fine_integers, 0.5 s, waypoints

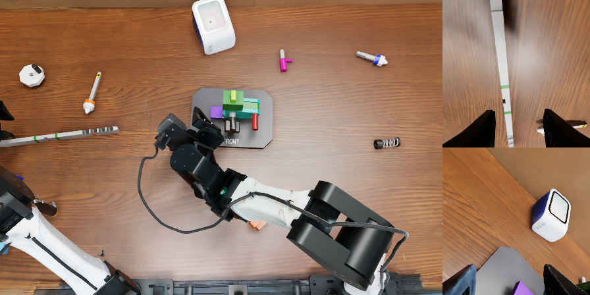R 374 106 115, 92 20 -34, 38 -69 62, 51. L 373 525 94, 18 -19 -96, 98 8 17, 37. Camera 49 44 896, 31 -1 -95, -2 -100 0
37361,10583,11503,21052,10637,16111,5137,37273,52511,9403,19630,20982,-222,3706

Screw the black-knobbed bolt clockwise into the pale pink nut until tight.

35673,6398,8737,16754,10178,13727,5258,35965,53320,7504,18754,21430,-803,3580
